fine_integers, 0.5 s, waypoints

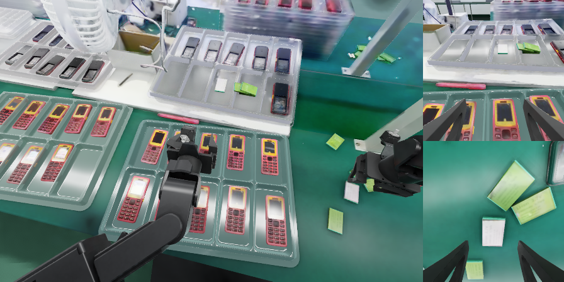R 367 -373 53, 1 -1 -100, -37 -93 1, 59. L 475 60 110, 95 -16 -26, -16 -99 -1, 69. Base. Camera 217 26 529, 50 0 -86, 0 -100 0
36734,-37252,5303,30740,-5968,225,5921,47484,6010,10967,24132,-2032,18494,6927,0,0,0

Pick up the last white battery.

36923,-36808,2296,30705,-6531,131,5988,47498,5988,10965,24130,-2014,18486,7018,0,0,-34
